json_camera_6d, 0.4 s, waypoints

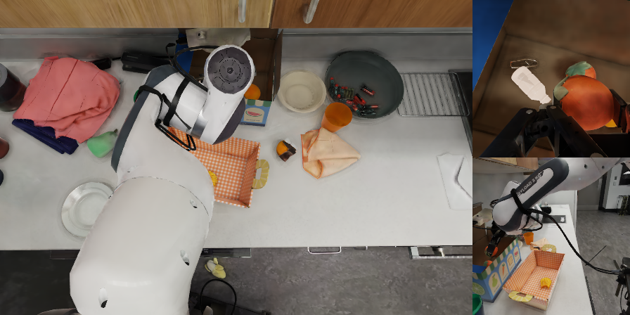R -24 -227 751, -4 -27 96, 99 -17 -1, 51. Camera 795, 1 -30 -95
{"arm": {"position": [-0.024, -0.227, 0.751], "rotation": [-0.163, -0.948, -0.272, 0.986, -0.168, -0.005], "gripper": 0.051}}

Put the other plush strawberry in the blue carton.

{"arm": {"position": [-0.035, -0.228, 0.811], "rotation": [-0.226, -0.972, -0.063, 0.974, -0.226, -0.006], "gripper": 0.010}}
